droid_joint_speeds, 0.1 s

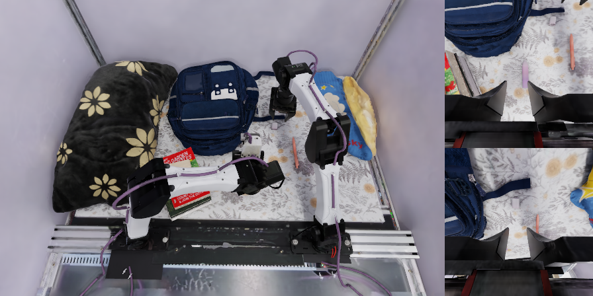R joints 15 131 126 -73 6 22, 450 -193 109, 24 -5 -97, -14 -99 1, 44. L joints -72 110 84 -45 -49 -64, 232 -55 112, 80 2 -59, 1 -100 -2, 50. Camera -186 4 946, 51 2 -86, 2 -100 -2

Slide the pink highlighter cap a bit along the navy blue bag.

[-0.02, 0.38, 0.15, 0.20, 0.00, -0.02, 0.48, 0.00, 0.00, 0.00, 0.00, 0.00, 0.00, 0.43]
